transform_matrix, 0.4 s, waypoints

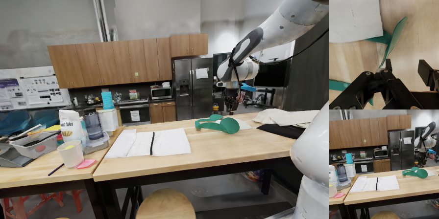R 493 -167 164, 13 -5 -99, -93 34 -14, 45. Camera -107 413 411, 94 -24 -25, -27 -96 -9
matrix: -0.344 -0.930 0.127 0.493 -0.939 0.340 -0.050 -0.167 0.004 -0.137 -0.991 0.164; gripper: 0.045

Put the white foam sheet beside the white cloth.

matrix: -0.321 -0.937 0.136 0.513 -0.947 0.319 -0.043 -0.307 -0.003 -0.142 -0.990 0.165
